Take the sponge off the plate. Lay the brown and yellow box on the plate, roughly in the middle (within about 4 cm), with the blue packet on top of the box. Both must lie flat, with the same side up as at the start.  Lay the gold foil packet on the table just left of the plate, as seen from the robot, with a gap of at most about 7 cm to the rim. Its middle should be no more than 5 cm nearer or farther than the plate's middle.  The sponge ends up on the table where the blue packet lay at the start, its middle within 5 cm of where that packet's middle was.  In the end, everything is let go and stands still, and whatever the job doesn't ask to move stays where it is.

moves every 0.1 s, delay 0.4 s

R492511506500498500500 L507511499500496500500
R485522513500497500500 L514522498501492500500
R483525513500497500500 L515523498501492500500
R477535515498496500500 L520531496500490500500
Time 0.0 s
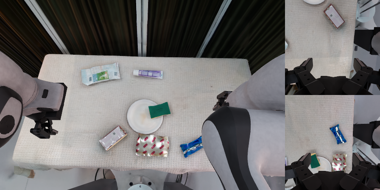C568 R560636278500600499494499400085e555552161 L433639282500600495499495400085e430551168

R473541517498496501500 L523536496500488499500
R471544520497496502500 L525539496500487499500
R469546521497496502500 L527543496500486499500
R468547521497496501500 L527544496500486500500
R469547521497496501500 L527543496500486500500
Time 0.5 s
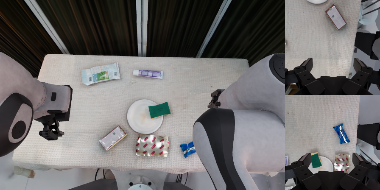C568 R556641282501600502499502400085e555550165 L437645282500600496509496400085e431550169

R468547521497496501500 L527543496500486499500
R468547521497496502500 L527543496500485499500
R468545521497496502500 L526542496500486499500
R468544522497497502500 L526543495500486499500
R467543524497497502500 L527543495500485499500
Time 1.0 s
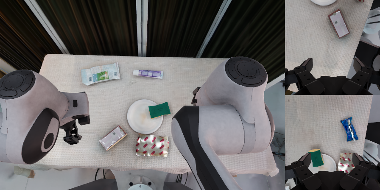C568 R547655290502600502505502400085e555545179 L445659280499600498525498403085e433549173

R467543525498497502500 L526543495500485499500
R467544525498496501500 L526544495499485499500
R468545524497496501500 L526544494499486499500
R470543523497496501500 L525542494499487499500
R477535519497497500500 L520533495499490499500
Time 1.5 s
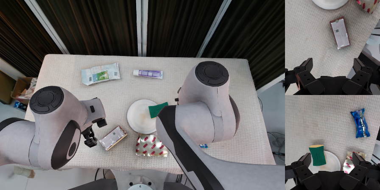C568 R538669297501600502512502401085e554543197 L454672279500600500542500409085e435546181

R481531517 L518529495499491499500
R484527515499498499500 L515525496499491499500
R485524514 L514522496499492499500
R486523512499498499500 L513520497499493499500
R488521510 L511518497499494499500
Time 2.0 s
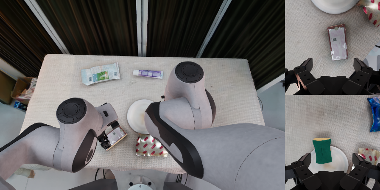C568 R529680303499600500516501401085e551545213 L461684278499600501554501416085e438544194

R489519510499498499500 L509516498499494499500
R490518509 L508515499500495499500
R491517508 L508514499500495499500
R491517508 L507514499499495499500
R491517507499498499500 L506514499499496500500
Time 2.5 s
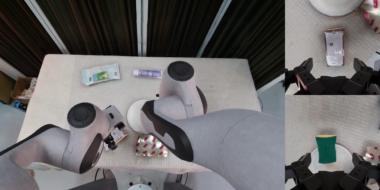C568 R526685306499600500518501402085e550547221 L465689277499600501560501420085e439543201

R492515506 L504512500499497500500
R494513505 L503510501
R495511504 L501508502
R496510504 L501506502
R496509503 L501506502
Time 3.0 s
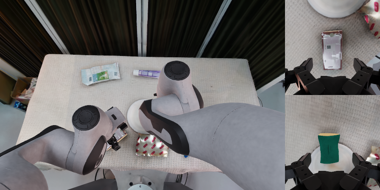C568 R524688308499600500519501402085e550548224 L467692276500600501563501422085e440543204

R496509503 L501506502
R496509503 L501505502
R497507502 L501504501
R498504502 L501503501
hold
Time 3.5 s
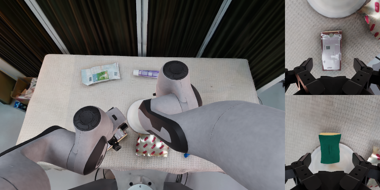C568 R523689308499600500520500402085e549549226 L467693276500600501564501423085e440544206

R501498500
R501497499
R502497499 L499498500
R502497499 L499498500
R502497499 L499498500
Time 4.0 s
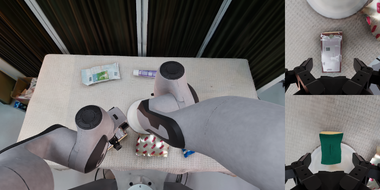C568 R522691309500600499520499402085e549550229 L467694277500600500564500423085e441544208

R502497498 L499498500
R502497499 L499498500
R502497498 L499498500
R502497498 L499498500
R502497498 L499498500
R502497498 L499498499
R502498498 L499498499
R502499498 L499498499
R501500497 L499499499
R501500497 L499499499
R501500496 L499500498
R501500497 L499500498
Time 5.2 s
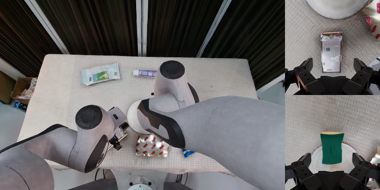C568 R522691310499600500520500402085e549550228 L468694277500600500564500423085e441544208

R501500498 L499500498
L499500498
L499500498
L499500498
L499500498
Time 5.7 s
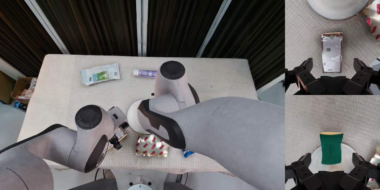C568 R523691309500600500520500402085e549549228 L468694277500600501564500423085e441544208

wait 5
R497513501500502500500 L500513501
R495523501500504499500 L499523501
R494530502500505499500 L499531502
R492535504501504500500 L502535502
R492537505 L505535502498498496500
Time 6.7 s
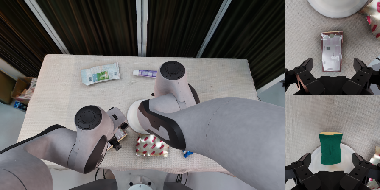C568 R523691309500600500520500402085e549550228 L467694276499600500563501423085e441544209

R493535506 L507532503498498496500
R494531506 L507528504498498496500
R494526507 L507523506499498496500
R494523508 L507520508499498496500
R493521508 L508519507499498496500
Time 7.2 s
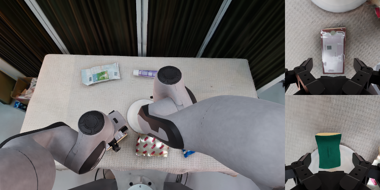C568 R523697307501600500516499401085e548551232 L465701275497600502562503422085e440545218

R493521508 L509519506499498497500
R493521508 L510518505499499497500
R493519509 L509516505498499497500
R493516509 L509513505498499497500
R493514509 L508511506499499497500
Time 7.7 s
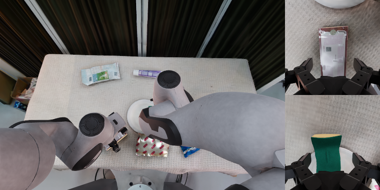C568 R523702307501600499516499401085e548553236 L464706276497600502563503423085e439547226

R493513510 L507510506499499497500
R493513510 L507510506499499497500
R493513510 L506510504
R494512508 L504509502
R496510506 L502507500
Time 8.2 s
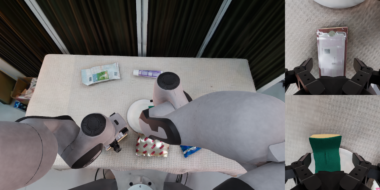C568 R523703307501600499516499401085e547554238 L465707276498600501563502423085e439548230

R498507504 L501503499
R500502502
L499497500
R501496500 L499496500
R500496499 L499496500
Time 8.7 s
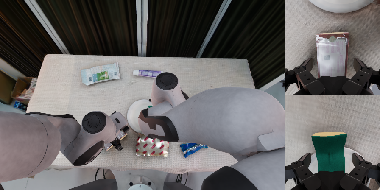C568 R521707309500600500516500401085e547556240 L467711277500600500564500423085e439550234

R501496498 L499496500
R501496498 L499496500
R501496498 L499496500
R501496498 L499496500
R501496498 L499497499
R501496498 L498498498
R501497498 L498499497
R501497497 L498500496
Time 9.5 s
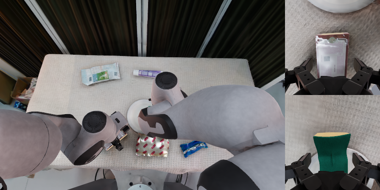C568 R521708310500600500515500401085e546557242 L467710277500600500564500423085e439550235

R501498496 L498500497
R501499496 L498500498
R501500496
R501500496
R501500497
